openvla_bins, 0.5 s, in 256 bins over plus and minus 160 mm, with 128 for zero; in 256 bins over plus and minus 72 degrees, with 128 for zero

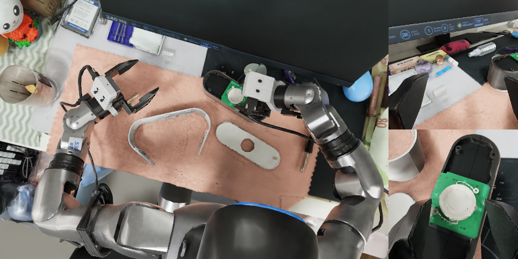R 109 -80 689, -69 -11 72, 22 -97 7, 50. L -110 -116 645, 79 -59 15, 60 80 -5, 73. Camera 765, 0 -6 -100

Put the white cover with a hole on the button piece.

156 208 110 123 142 143 215 128 128 128 128 128 128 230
